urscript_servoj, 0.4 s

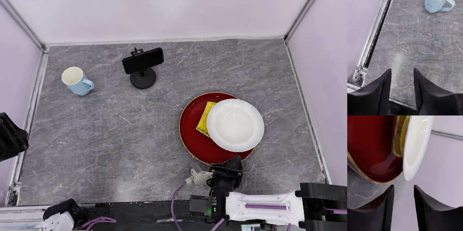R joints 82 79 26 -51 66 13, 161 -227 81, 89 -20 -41, 40 -8 91, 30. L joints 20 48 72 -61 -1 0, 205 382 298, 74 29 -61, 35 -94 -2, 33. Camera 11 -26 848, 39 0 -92, -3 -100 -1
servoj([1.4378, 1.3728, 0.4565, -0.8828, 1.1505, 0.2305]) # right
rq_move(165) # right
servoj([0.3501, 0.8419, 1.2628, -1.0623, -0.0205, 0.0084]) # left
rq_move(157) # left

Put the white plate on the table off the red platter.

rq_move(162) # right
servoj([0.3647, 0.8271, 1.2725, -1.0627, -0.0057, 0.0064]) # left
rq_move(158) # left
